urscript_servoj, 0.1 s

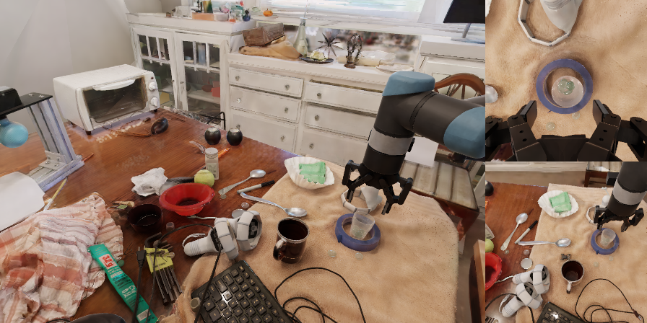R joints -211 -93 134 -131 -90 59, 390 -78 120, -1 1 -100, -100 0 1, 68. Camera 377 503 552, 45 -71 -54, -84 -55 2
servoj([-3.6833, -1.6170, 2.3332, -2.2813, -1.5701, 1.0312])
rq_move(51)

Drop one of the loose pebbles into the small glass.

servoj([-3.6827, -1.6204, 2.3304, -2.2812, -1.5696, 1.0313])
rq_move(50)
